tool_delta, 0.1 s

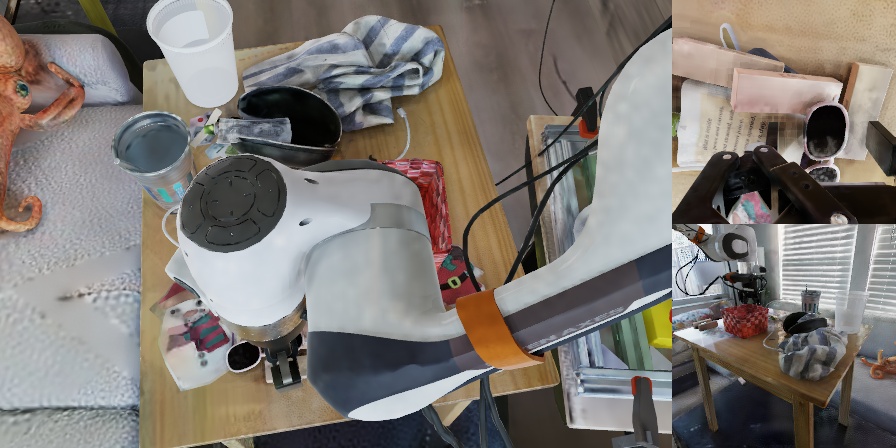R -72 632 159, -1 100 0, 26 0 -96, 68. Camera 660, -1 89 45, 100 1 0

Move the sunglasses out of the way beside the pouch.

R502500500500501500499
